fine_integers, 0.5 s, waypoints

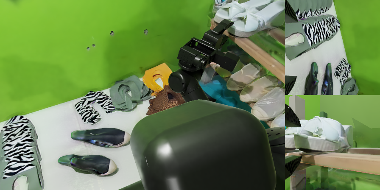R 509 -475 345, 40 -92 0, 0 0 -100, 55. L 264 428 225, 74 -34 -58, -41 -91 2, 94. Camera -21 105 805, 59 -25 -77, -39 -92 0
50866,-47529,34459,-4174,19974,-19928,5518,26395,42842,22461,25698,-5314,13165,9440

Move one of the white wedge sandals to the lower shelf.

51610,-48854,34517,-4096,20021,-19994,111,26395,42842,22461,25698,-5314,13165,9440
